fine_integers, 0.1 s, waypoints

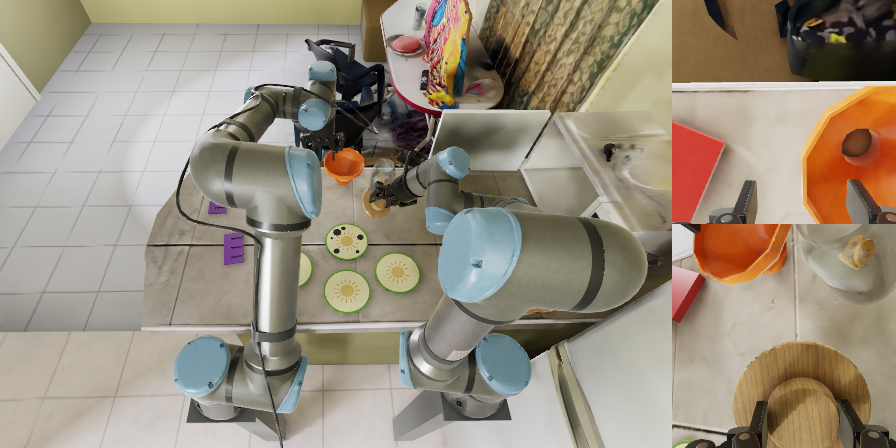R 488 -100 138, 31 44 -84, 0 -89 -46, 49. L 690 70 120, -1 -1 -100, 0 -100 1, 62. Camera -191 47 997, 57 -2 -82, -1 -100 1
48800,-10038,13761,-26367,993,-4236,4901,69022,6978,12007,31360,37,-147,6166

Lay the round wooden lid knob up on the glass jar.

45624,-2916,23605,-22126,-1513,-7159,862,69048,6915,12042,31268,41,-136,6197
